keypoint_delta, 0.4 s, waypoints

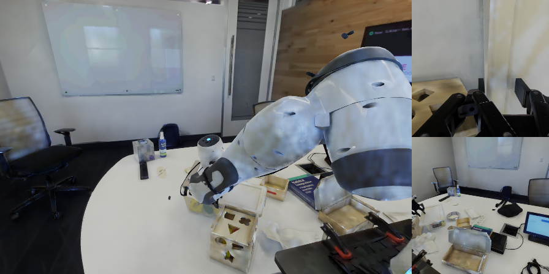R 61 554 697, 13 94 32, 35 -35 87, 46. Camera 679, 1 36 93, 100 -2 0

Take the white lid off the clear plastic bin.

R499499500514487532486515463
